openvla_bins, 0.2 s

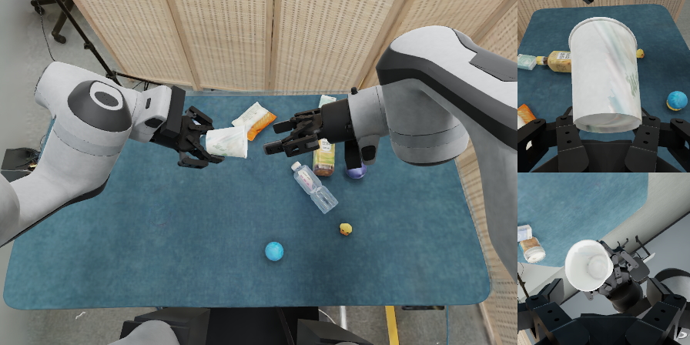R 28 -69 562, -90 18 40, -25 55 -80, 85. L -93 -58 641, 74 26 62, -3 93 -35, 47. Camera 843, 1 -37 -93

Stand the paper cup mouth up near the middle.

120 122 128 125 120 137 255 130 127 123 127 141 122 142
